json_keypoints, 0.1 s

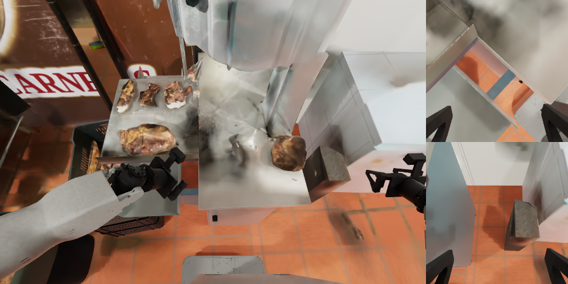R 413 -500 233, 76 3 -65, 4 -100 0, 89. L 404 183 223, 37 -38 -85, -71 -70 0, 88. Base. Head 0 61. Camera 160 59 890, 49 0 -87, 0 -100 0
{"right": {"points": [321.6, -504.0, 311.0, 411.0, -445.9, 233.6, 415.0, -554.8, 233.2]}, "left": {"points": [359.3, 228.8, 324.8, 365.2, 145.3, 223.2, 442.3, 221.4, 223.0]}, "base": [0.0, 0.0, 0.000], "head": [0.000, 1.058]}

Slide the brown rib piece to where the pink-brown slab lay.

{"done": true}
